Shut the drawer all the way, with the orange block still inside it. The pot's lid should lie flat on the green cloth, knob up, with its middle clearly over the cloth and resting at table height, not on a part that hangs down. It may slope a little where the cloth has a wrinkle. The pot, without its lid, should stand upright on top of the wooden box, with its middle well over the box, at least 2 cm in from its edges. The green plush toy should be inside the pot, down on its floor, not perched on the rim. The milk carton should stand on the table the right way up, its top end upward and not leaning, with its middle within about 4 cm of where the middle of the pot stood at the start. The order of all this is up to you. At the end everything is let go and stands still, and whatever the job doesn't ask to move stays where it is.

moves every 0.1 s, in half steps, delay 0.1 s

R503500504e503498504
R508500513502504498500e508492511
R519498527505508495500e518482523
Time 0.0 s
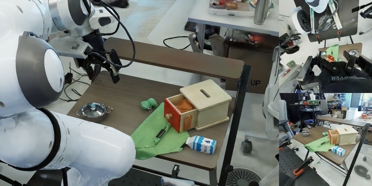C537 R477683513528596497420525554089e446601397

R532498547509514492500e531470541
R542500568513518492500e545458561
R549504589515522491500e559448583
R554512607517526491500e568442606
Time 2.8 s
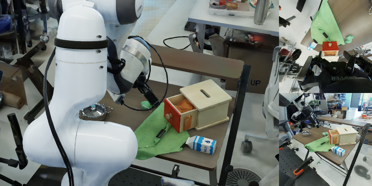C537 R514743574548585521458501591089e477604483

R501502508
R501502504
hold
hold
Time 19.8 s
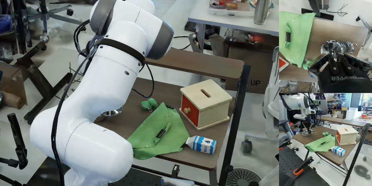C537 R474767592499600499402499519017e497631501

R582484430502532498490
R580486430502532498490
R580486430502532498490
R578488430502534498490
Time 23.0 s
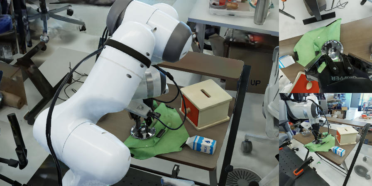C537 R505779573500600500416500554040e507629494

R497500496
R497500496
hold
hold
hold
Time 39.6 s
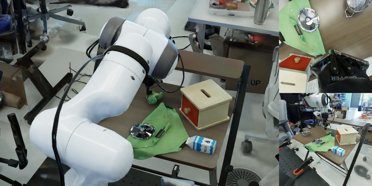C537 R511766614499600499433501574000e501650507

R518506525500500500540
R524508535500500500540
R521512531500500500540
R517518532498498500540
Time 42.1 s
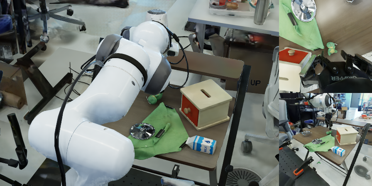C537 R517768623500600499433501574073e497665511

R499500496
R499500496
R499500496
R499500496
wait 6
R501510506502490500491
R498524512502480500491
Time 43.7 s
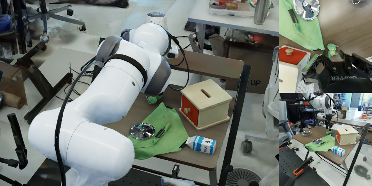C537 R516771622499600498427501568060e497667511

R504550524506492499500
R506542523506494497500
R506536525506496497500
R506532523506496497500
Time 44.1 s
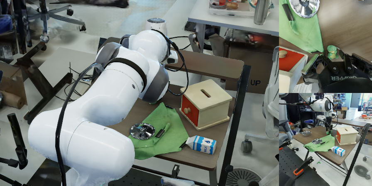C537 R516777622499600498425500567060e496673511

R507530519504496497500
R507528515
R508528511e473566498
R506524509e478554500
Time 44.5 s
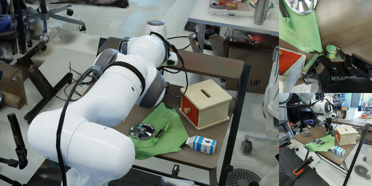C537 R516780624499600499425500566060e494678512

R506518509e484542499
R500510510504494497500e489534498
R498508511504494497500e493528497
R498508511504494497500e497528496
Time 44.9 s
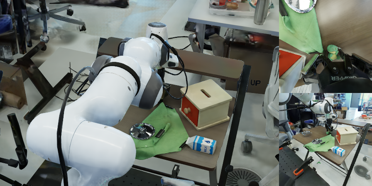C537 R517781624499600499425500567060e492681512

R501510506
R507510503
R509504505e493522497
R508496509
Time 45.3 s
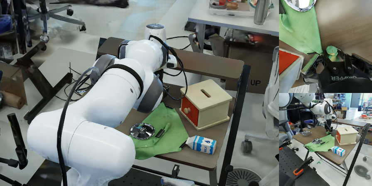C537 R516783624499600499423500564060e492682512

R503492508
R501494506
R498496502e492508501
hold
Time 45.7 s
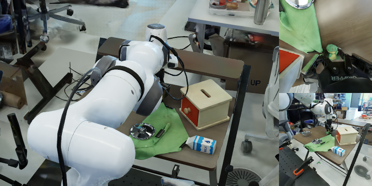C537 R517782625500600501424499565060e492684511

hold
R494500499
R496500501
Re494502501
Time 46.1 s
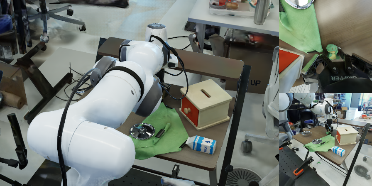C537 R517782625500600500424499565060e492684511

hold
hold
hold
hold
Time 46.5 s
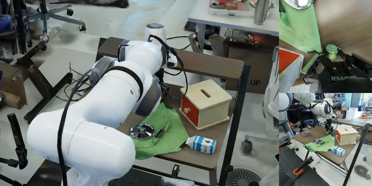C537 R516782625501600500424500565060e491684512

hold
hold
hold
hold
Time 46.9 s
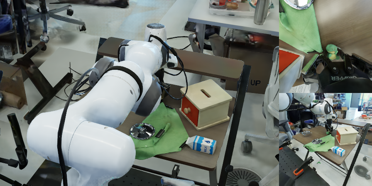C537 R517782625500600500425500566060e491684512

R500498500500498500460
R500498500500498500460
R500498500500498500460
R500498500500500500460
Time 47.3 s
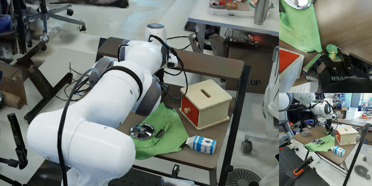C537 R516782625500600500424500565042e491684512

R500500498500500500464
R500502498500500500472
R500502498500500500472e502498500
R500502498500500500472
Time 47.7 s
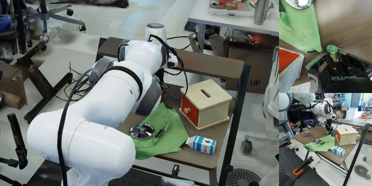C537 R517782625500600500424500565029e491684512

hold
hold
hold
hold
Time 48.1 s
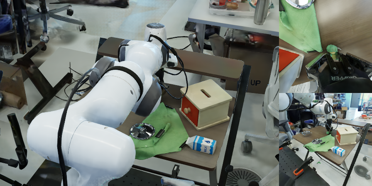C537 R517782625500600500424500564029e491684512

hold
hold
hold
hold
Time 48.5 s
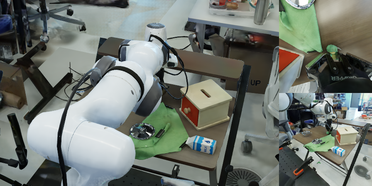C537 R516782625500600500424500565029e492684511

hold
hold
hold
hold
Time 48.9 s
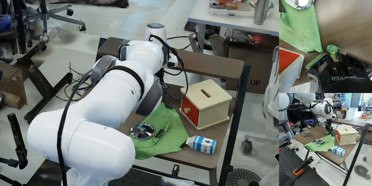C537 R516782625500600500424500565029e492683511

R500494500
R500488500
R500478500e511470502
R500466500e512458502
R494450499500496500490
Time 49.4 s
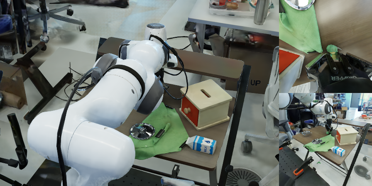C537 R516782625500600500424500565029e493681512

R487438496500492500490
R478434491500488500490
R469434485498484500490
R462442478498478500490
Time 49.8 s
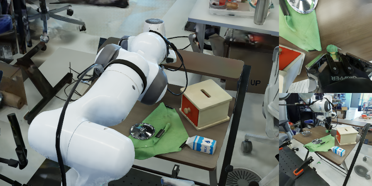C537 R514776625500600501422499563029e496673511

R457450475498472498490
R457460475500470498490
R462466478500472500490
R468472481500476500490
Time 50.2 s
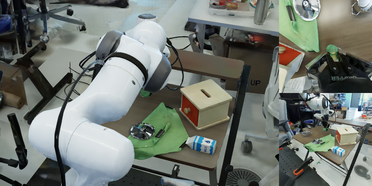C537 R507771622500600499416500554029e497662511

R484476488502482500490
R489476494502484500490
R491476497502484500490
R490476500502484500490
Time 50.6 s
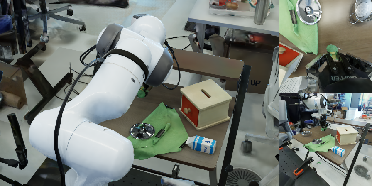C537 R503770619500600499413501549029e498656510

R488476502504484501490
R488476502504484501490
R490476504504486499490
R497476505502488500490
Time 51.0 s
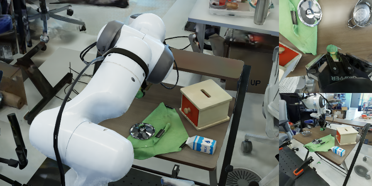C537 R501769617500600499410500544029e499654509

R501478508502490500490
R504480512504492499490
R506482513504494499490
R506482513504494499490
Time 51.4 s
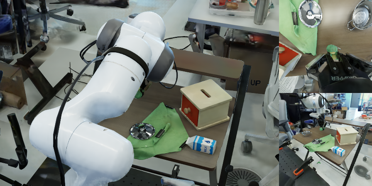C537 R500769617500600499409500542029e499652509

R506482513504494499490
R506482513
R504488510
R501494506
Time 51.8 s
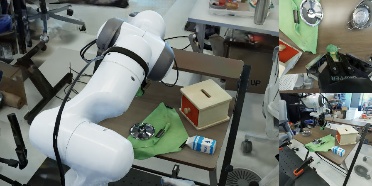C537 R500767618500600500409500540029e499652508

hold
hold
R498504502
R498504502
R498504502
R498504502
R498504502
R498504502
hold
R498504502
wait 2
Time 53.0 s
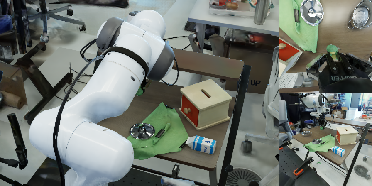C537 R500766618500600500408500540029e499651508

hold
hold
hold
hold
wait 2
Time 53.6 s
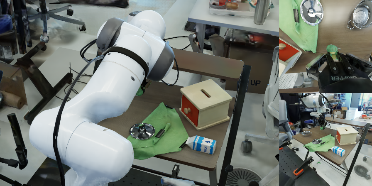C537 R500766618500600500408500540029e499652508

hold
hold
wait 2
R474498488498504500490
R447498476498508500490
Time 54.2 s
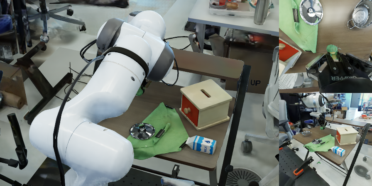C537 R500767618500600501408500540029e498652509

R423496464498512500490
R411494452500514498490
R412488444499516496490
R416482437497516496490
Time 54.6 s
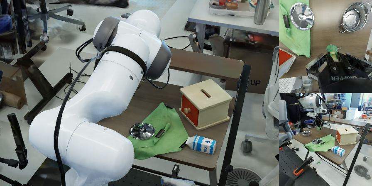C537 R489768617498600501410497544029e496650509

R422478432497516494490
R425478429497516494490
R425480429499516494490
R425480429499516494490
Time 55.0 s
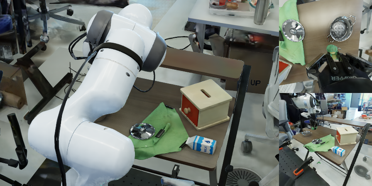C537 R474768612497600500413497549029e492645509

R425482429499516492490
R427480429499518492490
R436494434499516492490
R445506438501514492490
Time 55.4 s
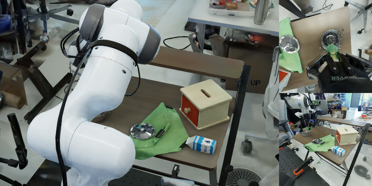C537 R460767606496600500417497555029e488640508

R473516450501510492490
R500522462500508490490
R518522473500506490490
R521524480503504491490
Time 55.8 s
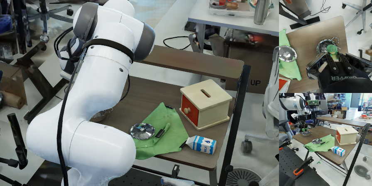C537 R452770601496600499419498559029e485639509

R518530485503502493490
R514536486503502493490
R512532486501502494490
R510530488501502494490
